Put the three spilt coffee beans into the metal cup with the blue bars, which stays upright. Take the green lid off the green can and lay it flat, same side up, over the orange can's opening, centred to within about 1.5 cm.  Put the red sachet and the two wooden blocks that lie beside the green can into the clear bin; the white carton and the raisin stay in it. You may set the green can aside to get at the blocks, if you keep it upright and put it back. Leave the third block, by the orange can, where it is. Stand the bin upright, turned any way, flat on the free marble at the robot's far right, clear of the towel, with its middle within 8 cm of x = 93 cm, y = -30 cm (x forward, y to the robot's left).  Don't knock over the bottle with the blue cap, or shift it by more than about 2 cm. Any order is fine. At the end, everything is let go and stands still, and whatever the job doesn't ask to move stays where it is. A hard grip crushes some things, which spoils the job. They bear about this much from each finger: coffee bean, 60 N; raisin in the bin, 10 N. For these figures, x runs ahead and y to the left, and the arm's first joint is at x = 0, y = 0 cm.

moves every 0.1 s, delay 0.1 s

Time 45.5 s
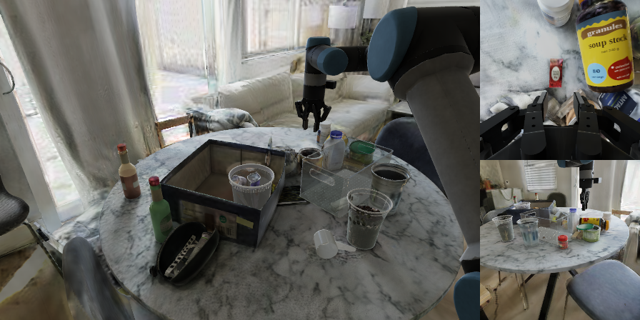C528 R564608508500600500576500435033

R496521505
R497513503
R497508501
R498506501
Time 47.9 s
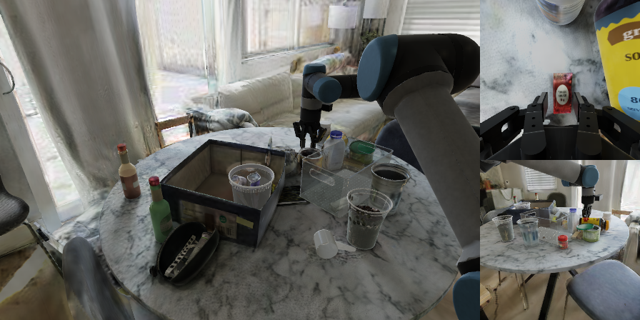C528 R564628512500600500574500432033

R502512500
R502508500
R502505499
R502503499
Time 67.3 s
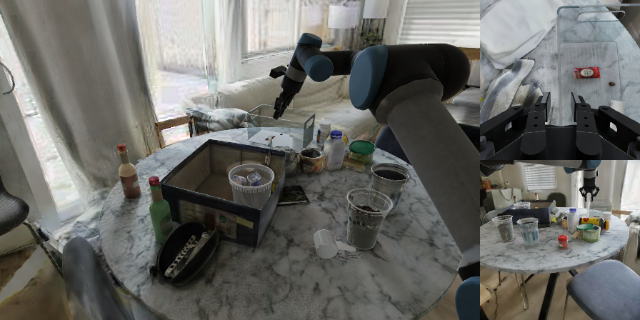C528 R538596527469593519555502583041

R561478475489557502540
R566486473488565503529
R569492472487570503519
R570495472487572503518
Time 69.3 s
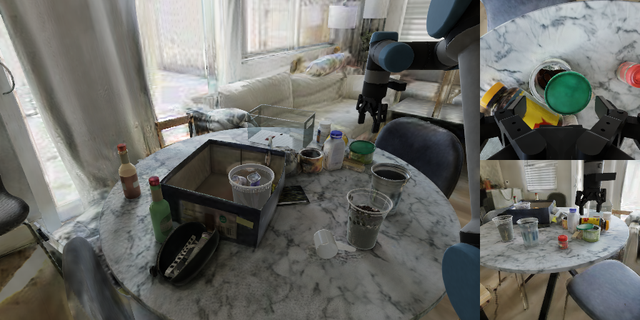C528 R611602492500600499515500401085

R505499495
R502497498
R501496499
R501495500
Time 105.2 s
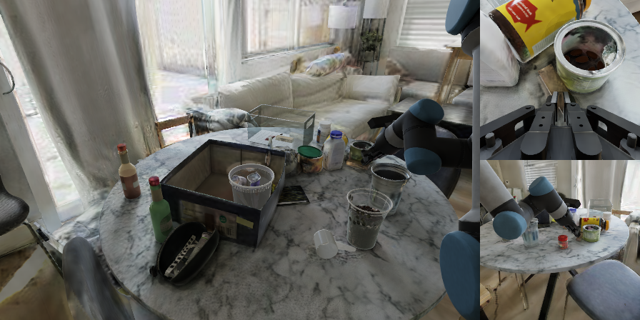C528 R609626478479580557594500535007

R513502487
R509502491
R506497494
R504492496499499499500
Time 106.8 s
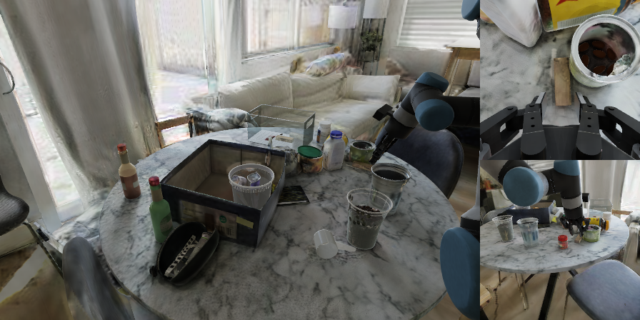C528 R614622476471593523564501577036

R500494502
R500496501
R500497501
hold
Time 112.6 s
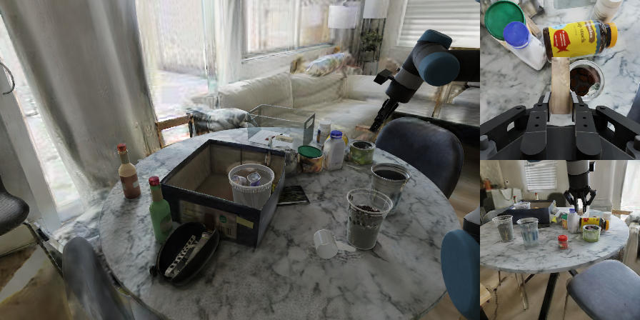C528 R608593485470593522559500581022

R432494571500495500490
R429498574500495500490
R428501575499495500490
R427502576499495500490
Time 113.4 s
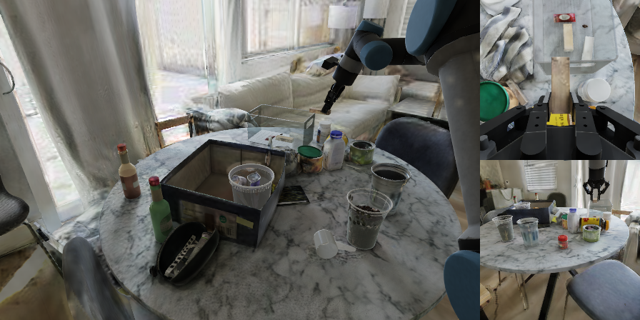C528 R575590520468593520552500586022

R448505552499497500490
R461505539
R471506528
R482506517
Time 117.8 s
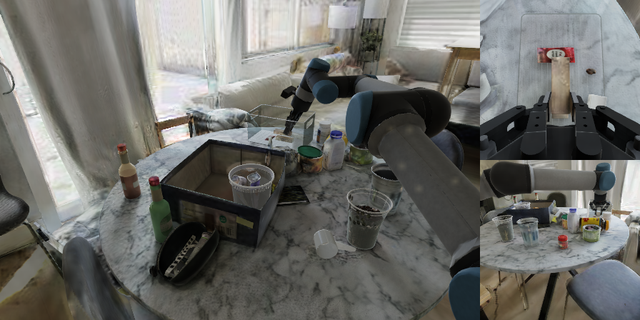C528 R548622542468593518549500587022

R500504499
R500502500
hold
R500501500500500500514
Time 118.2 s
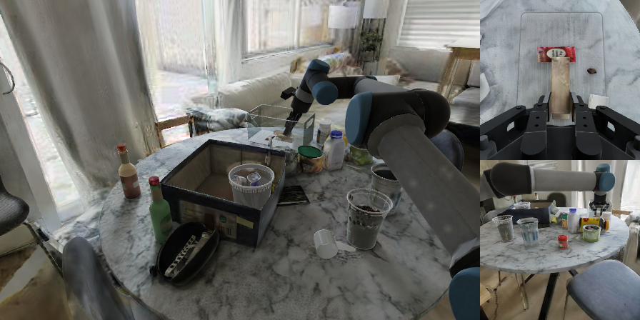C528 R548623541468593518550500587022

R500499500500500500512
R500499500500500500512
R500499500500500500512
R500499500500500500506
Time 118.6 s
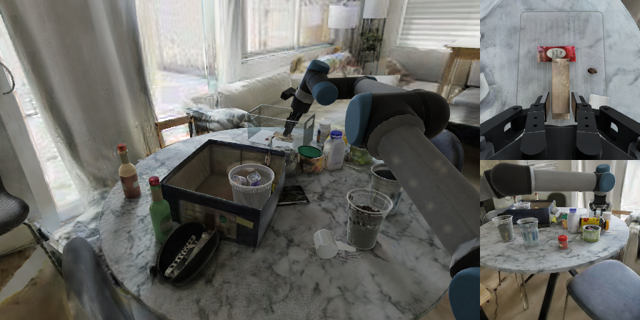C528 R548623541468593518550500587035

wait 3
R502494499
R504489498
R509474495
R514461493
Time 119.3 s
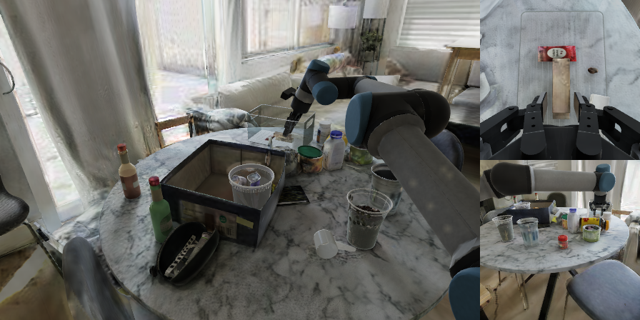C528 R548622541468593518550501587034

R520442489
R526427486
R530417480501500500536
R532411475501500500536
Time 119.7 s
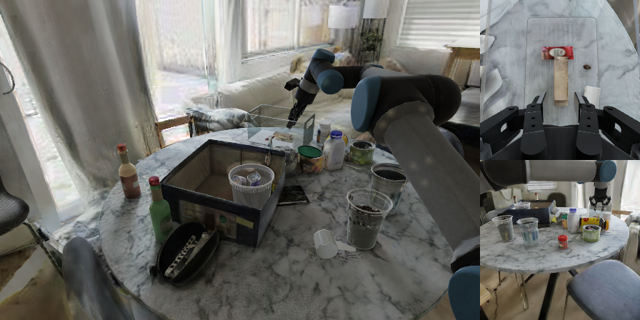C528 R553609538468593518550500587034

R532417466501500500536
R531425458500500501535
R527439456500499501520
R524450456500499501505
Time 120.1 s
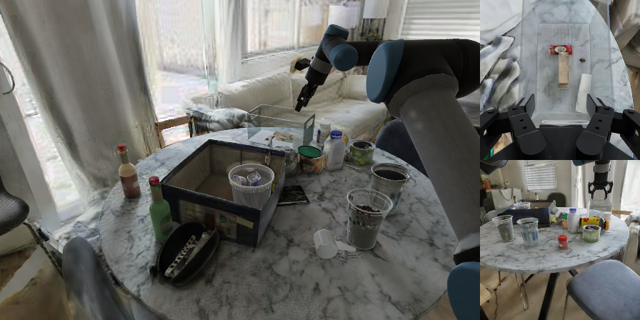C528 R560590531468593518550500587070

R518463464
R514473472
R509482482
R506488489
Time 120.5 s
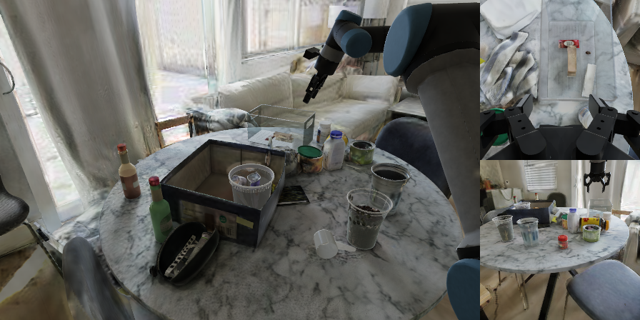C528 R564582522467593517549501587070

R504492494
R502495497
R502496499
R501496500
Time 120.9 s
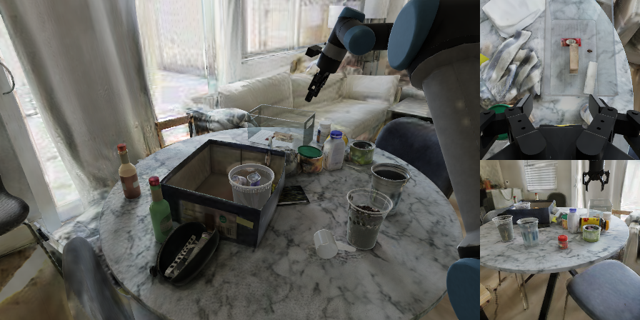C528 R565581521467593517549501587070

R501497500
R501498500
hold
hold
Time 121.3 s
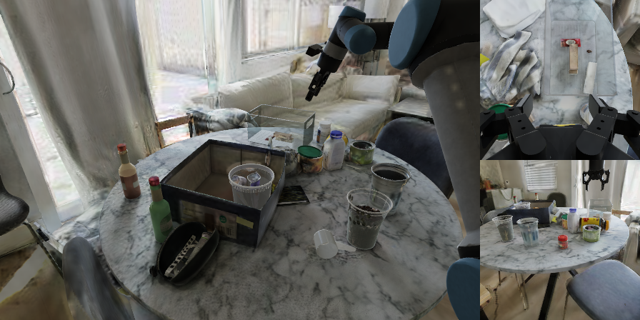C528 R565580521467593518549501587070

hold
hold
hold
hold
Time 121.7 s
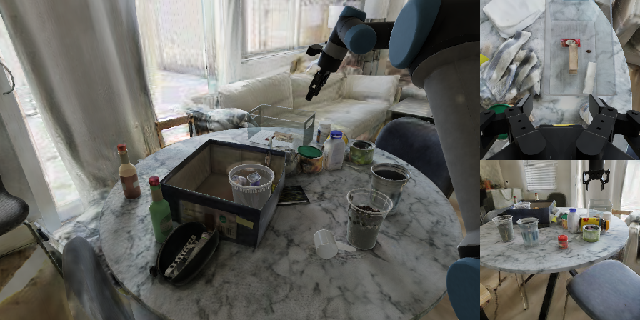C528 R565580521467593518549500587070

hold
hold
hold
hold
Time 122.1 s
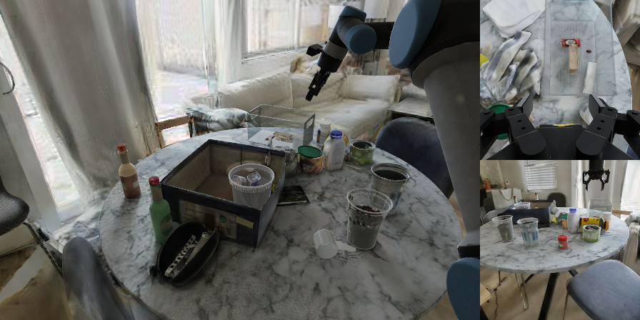C528 R565580521467593518549500587070

hold
hold
hold
hold
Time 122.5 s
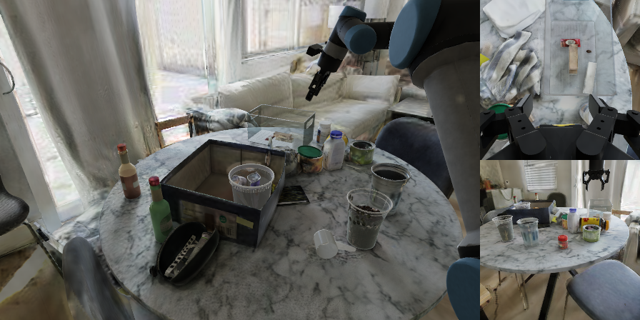C528 R565580521467593518549500587070

done
